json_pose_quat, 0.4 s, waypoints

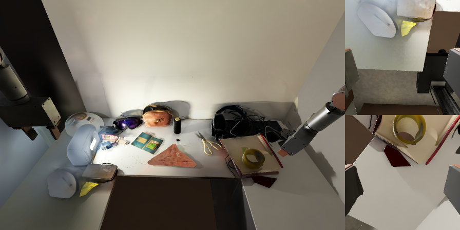R 577 -464 299, 25 -3 -97, 61 -77 19, 72. L 555 443 389, 1 0 -100, 2 -100 0, 72. Base. Camera 151 1 810, 78 -1 -63, 0 -100 1
{"right": {"position": [0.577, -0.464, 0.299], "rotation": [0.059, 0.934, 0.334, 0.115], "gripper": 0.072}, "left": {"position": [0.555, 0.443, 0.389], "rotation": [0.001, 1.000, 0.010, 0.004], "gripper": 0.072}, "base": [0.000, 0.000, 0.000]}

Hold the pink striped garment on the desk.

{"right": {"rotation": [0.059, 0.933, 0.335, 0.115]}, "left": {"position": [0.555, 0.443, 0.388], "rotation": [0.000, 1.000, 0.010, 0.003]}, "base": [0.020, -0.005, 0.000]}
